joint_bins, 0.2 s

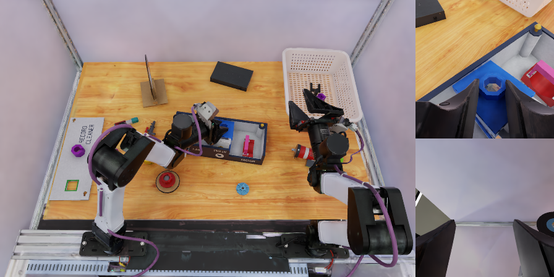R joints 1 74 18 67 -5 107, 370 -252 270, 98 10 18, 14 30 -94, 71. L joints -35 114 47 58 18 -3, 384 -29 98, 59 -79 -15, -79 -61 10, 32. Camera -171 17 974, 50 1 -87, 1 -100 0

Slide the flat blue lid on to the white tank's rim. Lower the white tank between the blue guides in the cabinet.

128 128 128 128 128 128 214 128 128 127 129 127 128 0
